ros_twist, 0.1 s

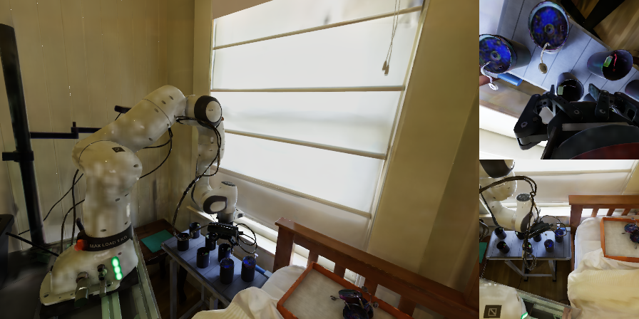R 450 82 -94, -2 0 -100, -71 71 1, 82. Camera -13 -613 556, 59 78 -22, 81 -58 7

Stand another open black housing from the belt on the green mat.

twist: {linear: {x: -0.003, y: 0.001, z: 0.000}, angular: {x: 0.00, y: 0.00, z: 0.00}}
gripper: {position: 0.082}
